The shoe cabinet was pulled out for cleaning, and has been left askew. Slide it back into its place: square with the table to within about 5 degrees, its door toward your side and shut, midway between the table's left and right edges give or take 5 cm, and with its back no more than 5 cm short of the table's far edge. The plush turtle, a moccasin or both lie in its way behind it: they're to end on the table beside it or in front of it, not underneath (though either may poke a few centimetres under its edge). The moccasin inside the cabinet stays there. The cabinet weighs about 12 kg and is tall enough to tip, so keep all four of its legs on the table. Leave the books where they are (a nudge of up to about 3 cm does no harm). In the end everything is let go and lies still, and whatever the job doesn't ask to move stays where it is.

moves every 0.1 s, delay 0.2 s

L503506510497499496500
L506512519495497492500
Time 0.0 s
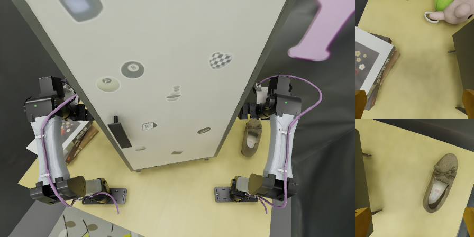C558 R580670366498588548600502501093 L403668364499587549600500501093

L511520533491495486495
L516522543490494481495
L522521550491493478494
L525521551491492477500
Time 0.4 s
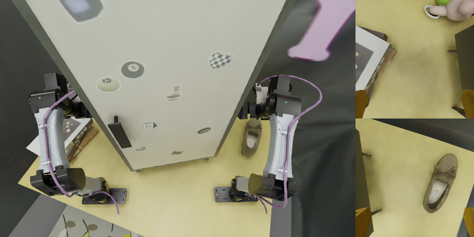C558 R580670366498588548600502501093 L403675370504591541600494504090

L528521550491491476495
L529521550491490475500
L531523549490489475500
L533524549490489475500
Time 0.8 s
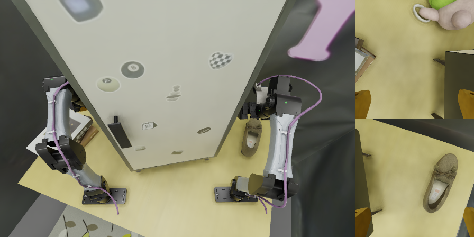C558 R580670366498588548600502501093 L408685386520593530596475514083

L541525547489490475500
L548526545488490475500
L556524538488491477500
L561522532488492479500
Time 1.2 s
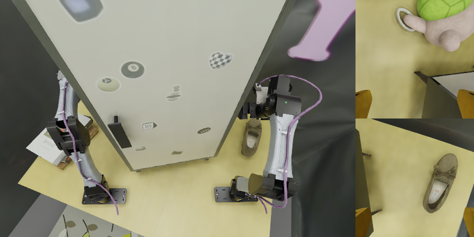C558 R580670366498588548600502501093 L415696403537590523586458528083

L554514522490493483500
L544508517492494486500
L527501510495495490500
L514498506497496492500
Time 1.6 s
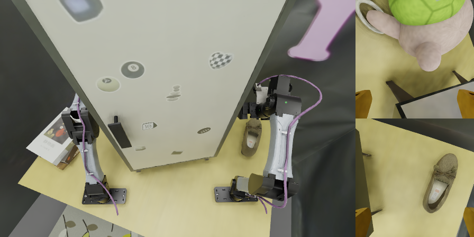C558 R580670366498588548600502501093 L431706413550585516577448538083

L508497503498497494500
L507498502498499495500
L506498501498499496500
L506498501498500496500
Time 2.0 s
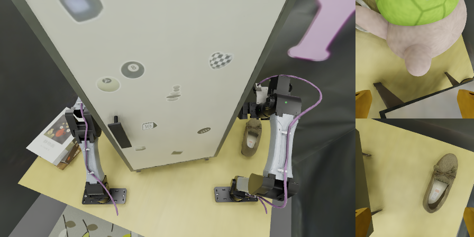C558 R580670366498588548600502501093 L434706415552584516573446541083

L505500499498500497500
L504502498498500498500
L503502497
L502502496
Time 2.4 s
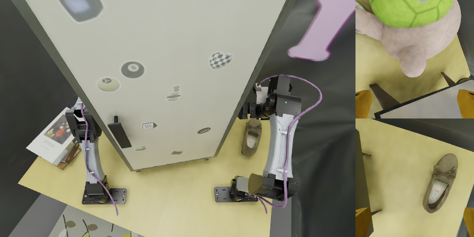C558 R580670366498588548600502501093 L435705416555582517572444541083

L501503497
L501503497
L501503498
L501502498
L500502498
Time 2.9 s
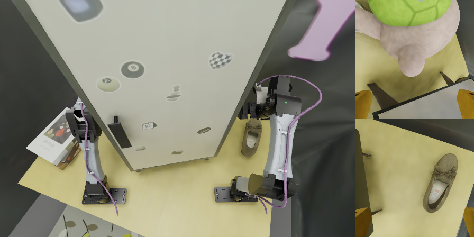C558 R580670366498588548600502501093 L435705416555582517571443542083

hold
hold
L499498501
L499497501
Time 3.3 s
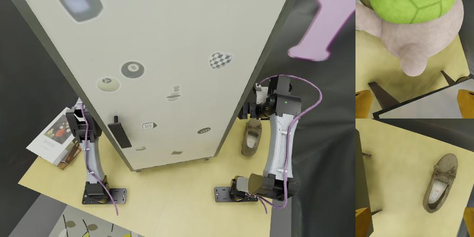C558 R580670366498588548600502501093 L436706415555582516571444542083

L499497501
L499497501
L499497501
L499497501
L499497501
L499497501
L506508503
L512517505
L517526506
L519526507
L513517509
L509515510503499500500
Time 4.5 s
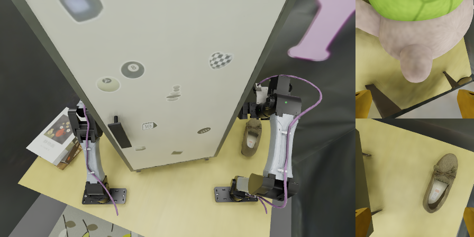C558 R580670366498588548600502501093 L439712415556582513571445544083

L507515509503499501500
L507517507
L507517505
L506515505
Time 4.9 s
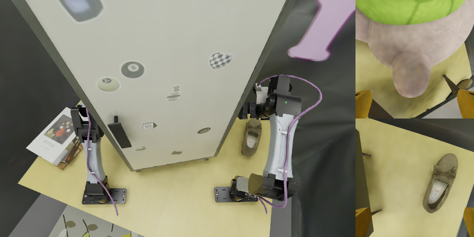C558 R580670366498588548600502501093 L443715417556581515571443543083

L505516505
L504518504
L504519504
L504520504
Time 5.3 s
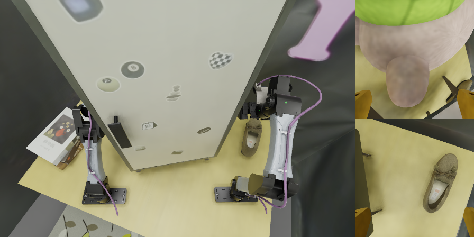C558 R580670366498588548600502501093 L445717418557581515570443542083

L503518503
L501518503499500502494
L500516502499500502494
L499516502499499502488
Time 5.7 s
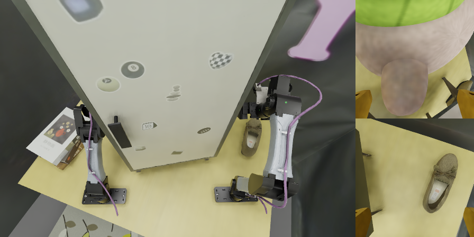C558 R580670366498588548600502501093 L447718418557581516570442541081

L499514502499499502488
L499514502499500502488
L499511502500500502488
L500508501500500501488
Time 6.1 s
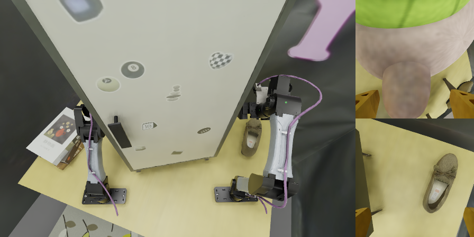C558 R580670366498588548600502501093 L447719418557581516570443542065

L500504500500500501488
L500501500500500500488
L500500500500500500488
L500499500500500500488
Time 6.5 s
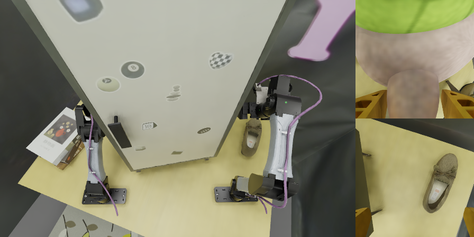C558 R580670366498588548600502501093 L446722418555582515571444542047

L500499500500500500488
L500499500500500500488
L500499500500500500488
L500499500500500500494
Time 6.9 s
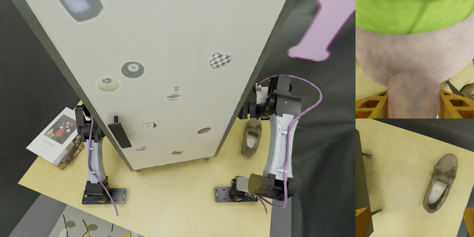C558 R580670366498588548600502501093 L446722419555582516571444542039

L500499500500500500494
L500499500500500500494
L500499500500500500504
hold
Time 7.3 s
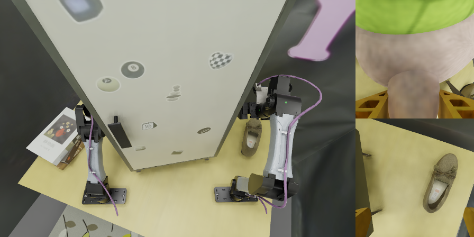C558 R580670366498588548600502501093 L446722419555582516571444542038

hold
L492487503
L485475505
L471472506500497500500
L459474503501495499500
L451481499500494499500
L449485497500493499500
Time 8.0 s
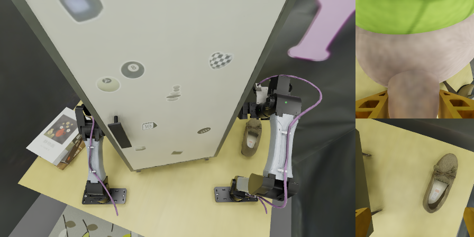C558 R580670366498588548600502501093 L443718421555582517571444544039

L453484498502494499500
L457483499504495499500
L460484498504495499500
L463485498504496499500
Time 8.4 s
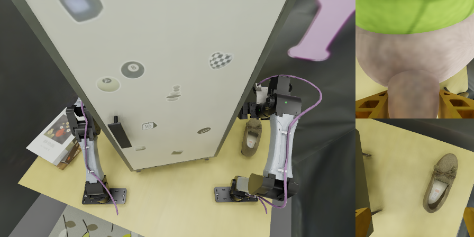C558 R580670366498588548600502501093 L426718421552583520565446553039

L469486497504497499500
L481485496504499499500
L488491496503501499500
L492495496503502499500
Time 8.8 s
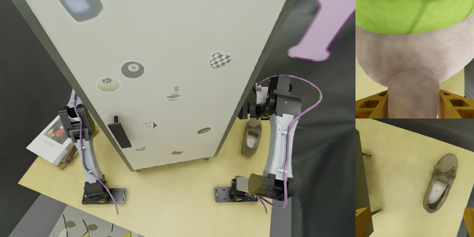C558 R580670366498588548600502501093 L414718421550583525561446558039

L492498496503502499500
L495498496503502499500
L494498498504501499500
L494498499504501499500
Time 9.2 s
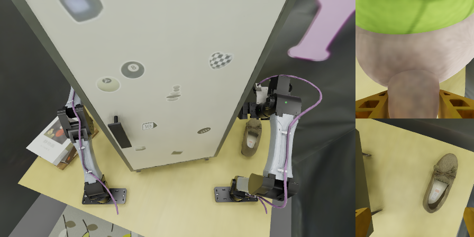C558 R580670366498588548600502501093 L412720420550583524561446558039

L494499498503501499500
L493499497
L493501496
L493501496
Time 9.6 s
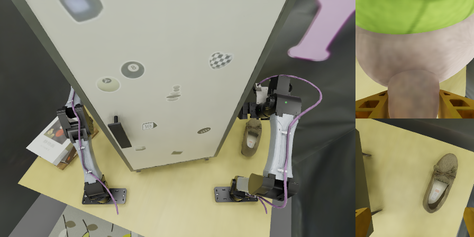C558 R580670366498588548600502501093 L412721421551582525561445556039

L494500496
L494499495
L494499495
L494499495
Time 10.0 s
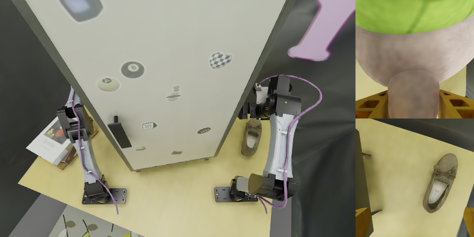C558 R580670366498588548600502501093 L412722421552582526561444556039

L494499495
L494498495
L494498496
L494498495
L494498496500499501534
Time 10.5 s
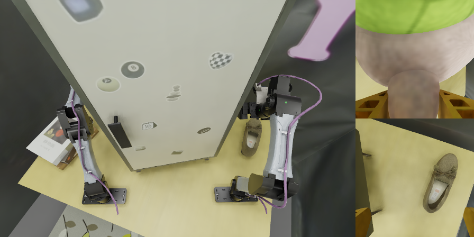C558 R580670366498588548600502501093 L412722421552581526561443556038

L494498495500499501534
L495496497501499501519
L498490501503500501500
L501489502504501501500
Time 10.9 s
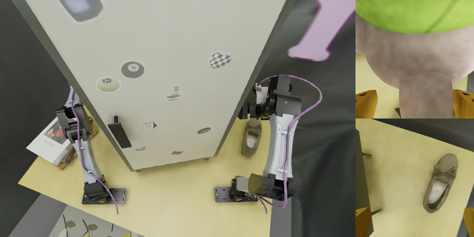C558 R580670366498588548600502501093 L410725420552582524560445558071

L501489502504501501500
L493477498503501501500
L485467494
L479459484504506503500
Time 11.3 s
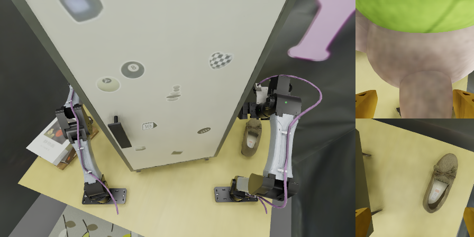C558 R580670366498588548600502501093 L410724419551582525561445557071

L478456472504511505500
L488464455506523509500
L497471446509533513500
L503480438510540515494
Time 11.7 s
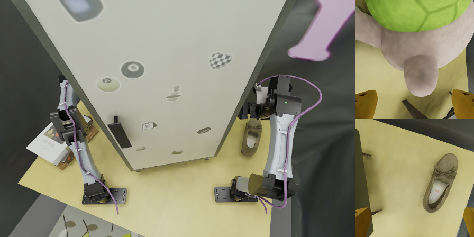C558 R580670366498588548600502501093 L403713416549583528566444550071

L503487435510543517494
L502492436510544517488
L500494437511545518488
L497496437511545518488
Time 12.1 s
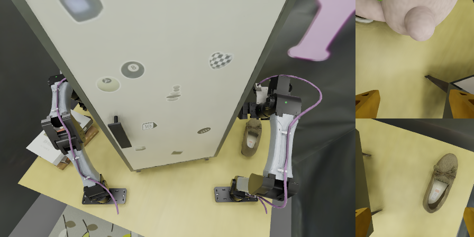C558 R580670366498588548600502501093 L403704399543587523587453515064

L496497437511546518488
R501503493499495497493 L495498437510546518488
R502506487499489495493 L496499437509546518488
R503513475498480491484 L497500437509546517488
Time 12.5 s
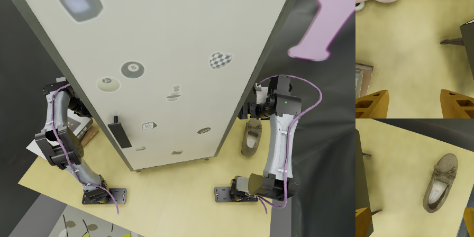C558 R580670366498588548600502502092 L403701380533592520592473471045

R503515465499472487487 L499501437508546517488
R500516458500464484478 L501502438507546517488
R497517455500458482484 L503502439507546518488
R496520455499455481477 L506503441506546518488
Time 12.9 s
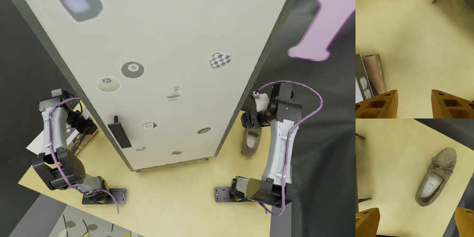C558 R582675359498590544598493517070 L402699361522595521573498432027

R494523455497453481484 L508504442505546518489
R490524457496452481476 L512505445505545518491
R486525458496451481484 L516507447504545518494
R481525462496450482476 L524507450503545516495
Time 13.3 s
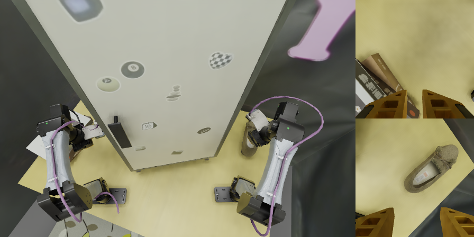C558 R584682345500590543582475552040 L405698344510596527535522409008

R478525465495450482483 L531508453502546515500
R472525472494451484480 L535509458500542511500
R470525476494451485488 L535510461498536507500
R466522478494453487500 L531508466496528504500
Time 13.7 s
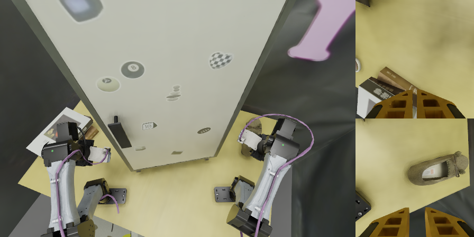C558 R581689334500591541545463582006 L414697331505593537485537408000

R466520478494456487500 L526509470493520502500
R466515478495461490500 L521507473493513500500
R469512478496467492500 L517506474493508500500
R474509478496475495500 L515505475493505499500
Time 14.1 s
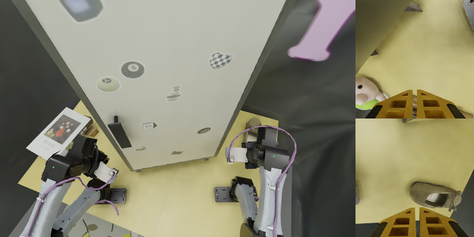C558 R569695329491592538491462592000 L427698321519592536446540426000

R476507477497479496500 L513505476493504499500
R478505477498482497500 L511504478494502499500
R480503478499484498500 L511503479496502499500
R479502481501485500500 L511502480497502499500
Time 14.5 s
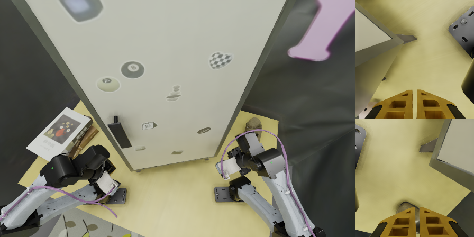C558 R556696324480593532452463579000 L435698313530592527433540438000

R476502484504484501500 L512501482499501498500
R463501490509481503500 L515500484501500496500
R450499498514479507500 L520499485504501494500
R434498510520480511500 L533497495513498489500
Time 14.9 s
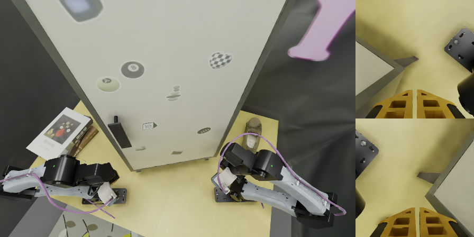C558 R547697315471592525429462559000 L441698304539590519425543450000

R422497518524480514500 L546494505520496484500
R415495523527479516500 L557489522529492480500
R411490525530477518500 L563484535534490477500
R418486525528479518500 L559480540534490479500
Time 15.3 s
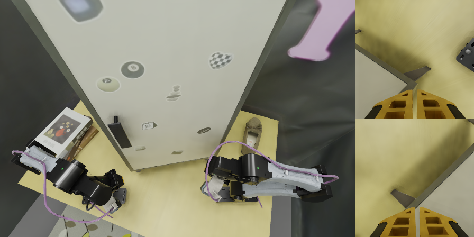C558 R529699315458586529420450532000 L449698301548584525424554464000

R425483523526481517500 L554478539533492482500
R441481519522485515500 L544477530527495486500
R454482517518489513500 L537479522522497489500
R472482513513494511500 L527483513514498492500
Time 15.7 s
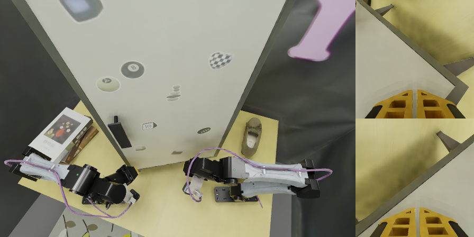C558 R507701319442574535422438502000 L462696313556564553438575477000

R482485509509497508500 L519487507509498494500
R490490506506499506500 L513492503506499497500
R494494506504500504500 L510496502504498498500
R496496505503501503500 L508498501503498499500
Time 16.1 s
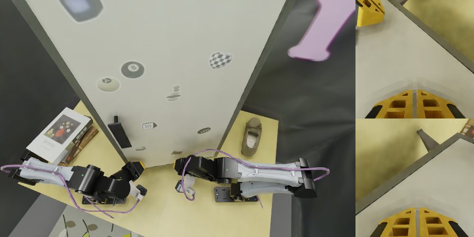C558 R499699321434565537427432490000 L467692317560552561443581486000

R497495505503501502500 L507499501502498499500
R498496505502501502500 L506499501
R499498504 L504499501
R499499503 L502499500
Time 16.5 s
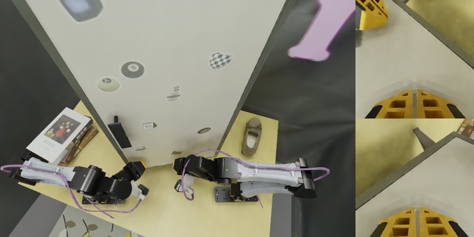C558 R498698322432563538429431488000 L469691318559550563444582488000

hold
hold
hold
hold
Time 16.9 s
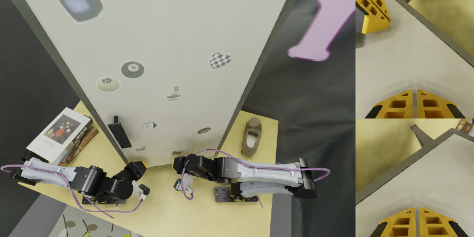C558 R497697322432562539430430488000 L470691318559549563445582488000

R500501507 L499501504
R499501514 L498501509
R499499515500501500500 L496500511501499500500
R498496510501500501500 L496499507501500500500
R500492516504505502500 L491497510503497500500
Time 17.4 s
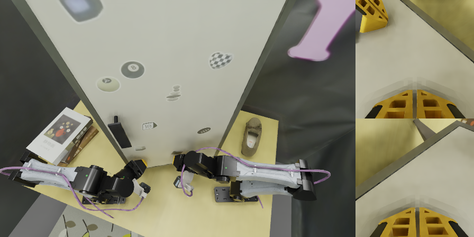C558 R498698325433563539429431489000 L469692320557550565443582488000

R502488521506509502500 L487496514505493501500
R504485527508512503500 L483495518506490501500
R506483532509514503500 L479494522508488501500
R506481538510517504500 L475493527509486501500
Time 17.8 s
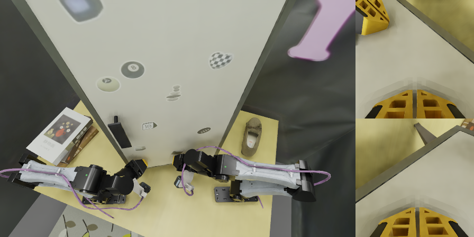C558 R497698325432564537428431488000 L469692320558550564443581489000

R507479543511519504500 L471492531510484500500
R507477548512522504500 L467492536511483499500
R507475552514524504500 L465491540512482498500
R507474555514525503500 L464490542511482497500
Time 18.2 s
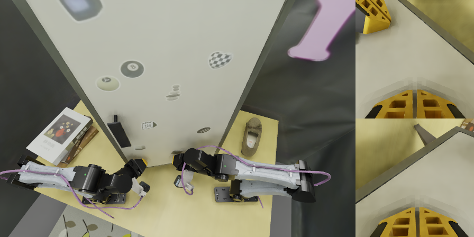C558 R497699326432564536429431489000 L469692321559549564445583487000

R508473556514526503500 L464489543511482497500
R509473555514526503500 L467488542510484496500
R509473553514525503500 L470487540510485495500
R510474550513524503500 L474485536510488494500
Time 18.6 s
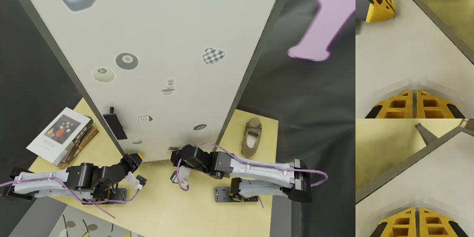C558 R495699331435564541428431492000 L464691328560545567451586486000

R509474548512523503500 L478483533510489493500
R510475546511523503500 L482482531509492493500
R510475545511522503500 L485482530509493493500
R510475545510522504500 L487484531508494493500
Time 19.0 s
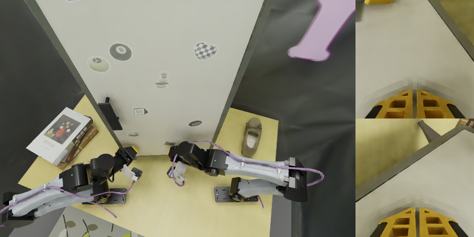C558 R493699336438563547427432495000 L459691335560540570456589486000

R510475544510522504500 L488485532508494494500
R510475544510522504500 L488485531508495494500
R510476543510522504500 L488485530509496494500
R510476543509522504500 L489485530509497494500
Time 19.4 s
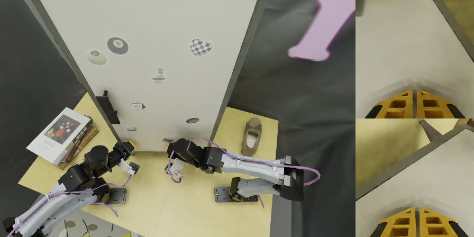C558 R492698340440563550426432497000 L456691340562538569460590486000

R510476543509522504500 L488484531510497494500
R511477545509522504500 L488484532510497494500
R511477545509522503500 L487485532510498495500
R511477546509522503500 L487485533509498495500
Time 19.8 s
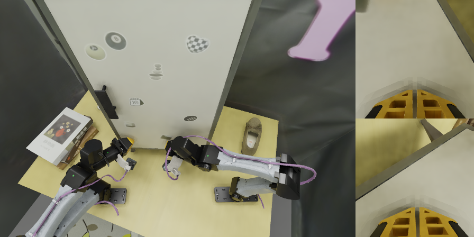C558 R490699343443563552426433500000 L453691345566535567464593487000

R512478547510523503500 L487485533509499495500
R513478548510523503500 L487485534510499495500
R513478548510523503500 L487484534510500495500
R514478549509523502500 L487482535511500495500
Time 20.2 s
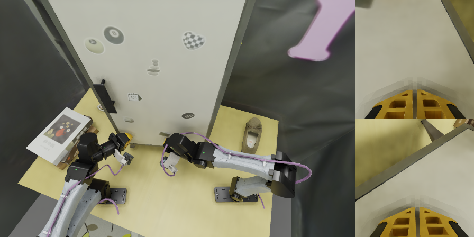C558 R488699347445563555426433503000 L451691350570531564470594487000

R515479549509524502500 L487479535511500495500
R516479549509524502500 L487478536512500496500
R517480549509524502500 L487477535512501496500
R518480549510524501500 L488477536511501496500
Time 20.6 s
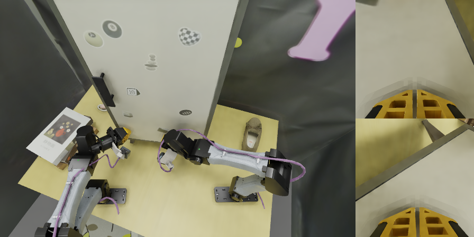C558 R486699351448564557426434507000 L448691356575527560476596487000

R519481550510524501500 L487477537511500497500
R520481551510524500500 L487477538511499497500
R521481551509524500500 L486477539511499498500
R522481551509525500500 L487477539510499498500
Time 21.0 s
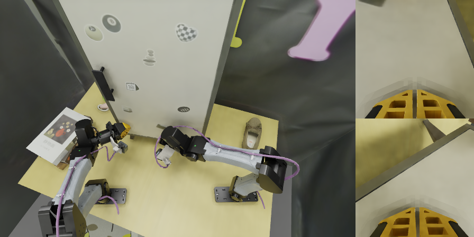C558 R485699355452564560426434511000 L447692362582522554482598487000

R524481551509525500500 L488477539510499498500
R525482551510525500500 L489478539510498499500
R526483551510525499500 L489479539509498499500
R527483551509525498500 L490481539507498499500
